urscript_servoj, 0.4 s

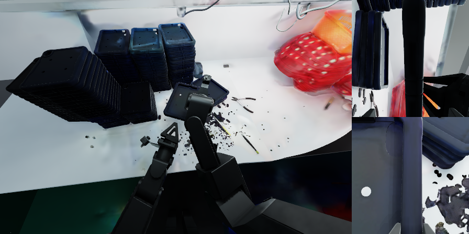R joints -9 -11 26 -104 30 -38 85, 524 -80 161, 61 -20 -77, -32 -95 0, 14. L joints -26 -1 -24 111 81 -3 4, 408 30 149, 95 -32 -1, 1 -1 100, 49. Torso joints 63. Base. Camera 218 26 566, 50 0 -86, 0 -100 0
servoj([-0.1513, -0.1983, 0.4608, -1.8202, 0.5211, -0.6592, 1.4855]) # right
rq_move(218) # right
servoj([-0.4452, -0.0230, -0.4217, 1.9345, 1.4080, -0.0450, 0.0760]) # left
rq_move(130) # left
set_torso([0.063])
set_base([0.000, 0.000, 0.0000])

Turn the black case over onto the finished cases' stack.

servoj([-0.1513, -0.1999, 0.4593, -1.8202, 0.5228, -0.6589, 1.4855]) # right
rq_move(255) # right
servoj([-0.3984, -0.0214, -0.4242, 1.9126, 1.4135, -0.0189, 0.0709]) # left
rq_move(128) # left
set_base([0.000, 0.000, -0.0001])
